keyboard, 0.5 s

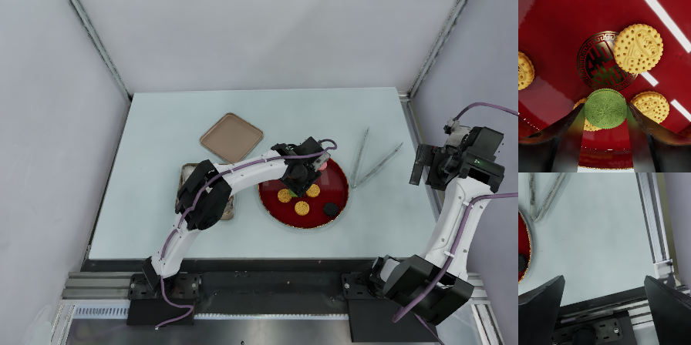R 427 738 397, 15 82 55, 96 0 -26, 85. L 92 920 478, 27 93 26, 69 1 -73, 42. Camera 967, -3 86 51, 100 3 0

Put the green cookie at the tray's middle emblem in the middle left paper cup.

L> a71 r8 s1 e8 x11
